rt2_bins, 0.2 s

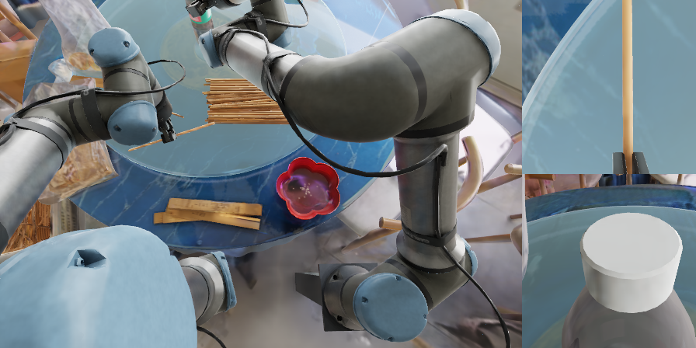R 796 163 210, 46 67 -58, 82 -58 -1, 60. L 430 234 98, 0 0 -100, 94 34 0, 7. Camera 77 0 753, 34 -2 -94, -2 -100 1

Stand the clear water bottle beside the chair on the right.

0 128 128 128 128 128 128 195 128 128 128 128 128 128 255
